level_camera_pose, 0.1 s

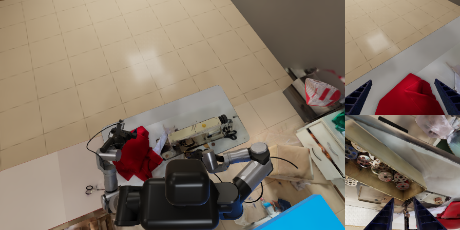R 115 1269 221, -28 93 25, -67 0 -74, 32. L -305 1133 389, 19 57 79, 97 -1 -23, 103. Camera 1340, -1 92 39, 100 1 0
R529817305472593525433500426032 L424783347519557579597499477103

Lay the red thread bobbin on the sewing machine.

R528822306472593525433500426031
